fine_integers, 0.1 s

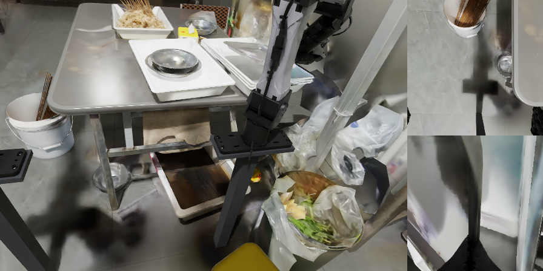R 239 -487 132, 58 12 -81, -81 -5 -59, 2. L 279 357 313, 46 0 -89, 0 -100 0, 94. Camera -414 -17 427, 72 -27 -64, -25 -96 12
23887,-48727,13248,-19084,17463,-4945,223,27874,35678,31340,30518,35,7412,9400

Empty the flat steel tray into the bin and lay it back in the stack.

29131,-49605,14006,-19076,16519,-6124,0,27862,35672,31356,30516,35,7417,9400
